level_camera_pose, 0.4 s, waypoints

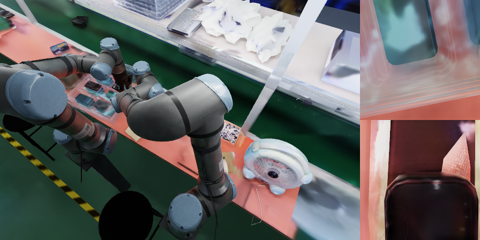R -176 881 649, 0 100 0, -81 0 58, 87. L -319 825 740, 0 100 0, 58 0 81, 28. Camera 944, -1 84 55, 100 1 0
R456720412500600500419500558087 L420706435500600500558500581028

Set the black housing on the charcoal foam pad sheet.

R456716412500600500419500558087
